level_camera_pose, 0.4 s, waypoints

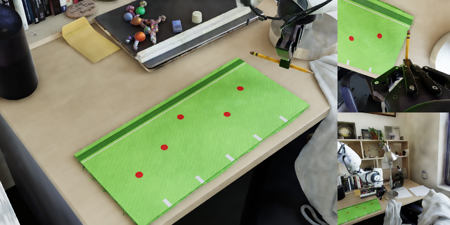R 239 646 781, -1 100 0, 49 1 87, 7. Camera 701, -1 71 70, 100 1 0
R560661445499600500549501587007

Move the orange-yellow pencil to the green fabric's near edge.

R561668450500600500560500580000
